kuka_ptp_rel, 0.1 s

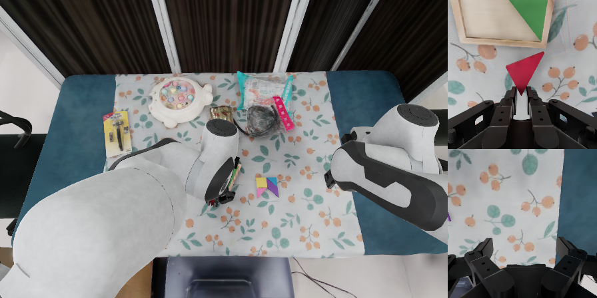R joints -58 5 40 -142 -8 137 -54, 421 -385 126, -13 0 -99, -4 -100 0, 85. L joints -33 20 3 -129 -5 131 -50, 397 12 60, -28 10 -95, -36 -93 1, 13. Camera 226 -21 840, 41 -1 -91, -2 -100 0

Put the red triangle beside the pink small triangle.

R: PTP_REL {A1 -0.80, A2 -0.69, A3 -0.87, A4 -0.44, A5 0.86, A6 0.64, A7 -1.02}
R: GRIP(84.7)
L: PTP_REL {A1 -0.66, A2 1.03, A3 -0.56, A4 1.79, A5 0.57, A6 -1.04, A7 0.30}
L: GRIP(0.0)
